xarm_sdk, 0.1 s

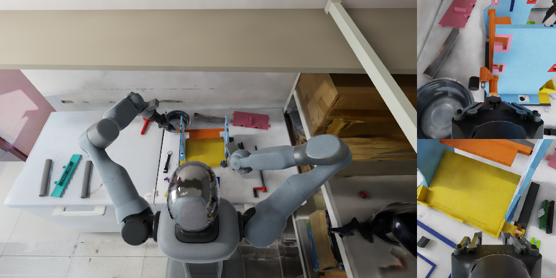R 403 -120 89, 43 19 -88, 43 -90 2, 37. L 598 173 139, 2 -57 -82, -100 -3 -1, 0. Camera -174 -43 1177, 56 1 -83, 1 -100 -1
right.set_servo_cartesian([402.6, -120.3, 89.3, 179.0, -27.8, 26.1])
right.set_gripper_position(305)
left.set_servo_cartesian([598.1, 173.3, 138.9, -179.5, -34.9, -88.5])
left.set_gripper_position(0)

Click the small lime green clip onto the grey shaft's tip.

right.set_servo_cartesian([399.4, -141.8, 81.0, 179.4, -27.8, 20.5])
right.set_gripper_position(307)
left.set_servo_cartesian([598.1, 173.2, 138.9, -179.5, -35.0, -88.5])
